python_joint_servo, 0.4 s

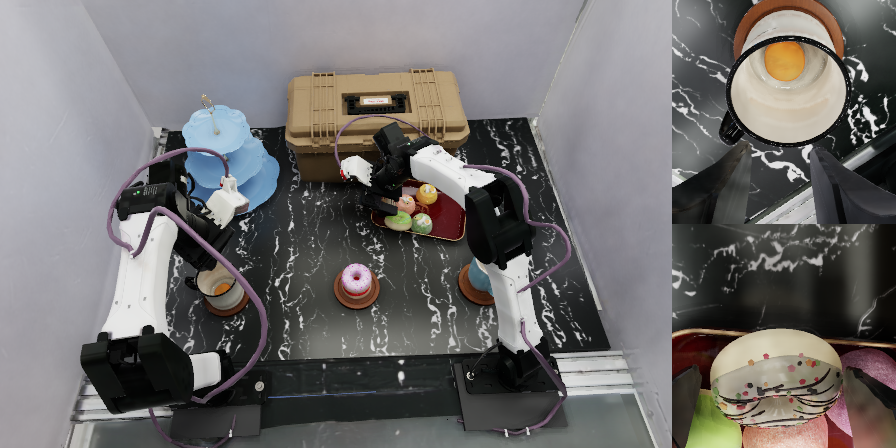R joints 27 129 104 -45 -18 -55, 441 -68 46, 17 42 -89, 98 -13 13, 75. L joints 7 75 72 -76 14 50, 225 312 185, 23 -21 -95, -70 -71 -1, 32. Camera -163 50 934, 52 0 -86, -4 -100 -2
right.servo_j([0.470, 2.251, 1.814, -0.784, -0.309, -0.955])
right.gripper.move(0.075)
left.servo_j([0.114, 1.302, 1.257, -1.325, 0.248, 0.865])
left.gripper.move(0.032)

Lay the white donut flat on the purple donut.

right.servo_j([0.470, 2.247, 1.810, -0.785, -0.309, -0.955])
right.gripper.move(0.046)
left.gripper.move(0.031)
